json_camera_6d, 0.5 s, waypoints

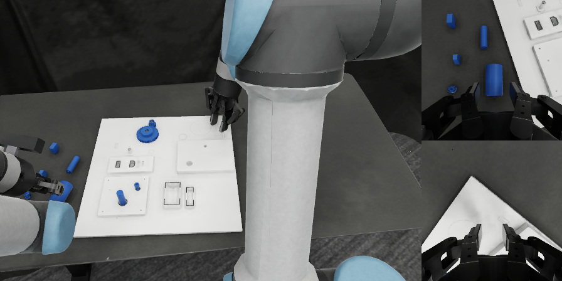R 23 -51 976, -18 77 62, 67 55 -49, 30. L -371 108 785, 9 31 95, 98 16 -15, 44. Camera 726, 0 -68 -74
{"right": {"position": [0.023, -0.051, 0.976], "rotation": [0.720, -0.328, 0.612, 0.671, 0.552, -0.495], "gripper": 0.030}, "left": {"position": [-0.371, 0.108, 0.785], "rotation": [0.201, -0.937, 0.285, 0.975, 0.163, -0.149], "gripper": 0.044}}

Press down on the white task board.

{"right": {"position": [0.023, -0.045, 0.982], "rotation": [0.718, -0.330, 0.613, 0.675, 0.544, -0.498], "gripper": 0.030}, "left": {"position": [-0.371, 0.108, 0.785], "rotation": [0.207, -0.938, 0.278, 0.974, 0.171, -0.151], "gripper": 0.044}}
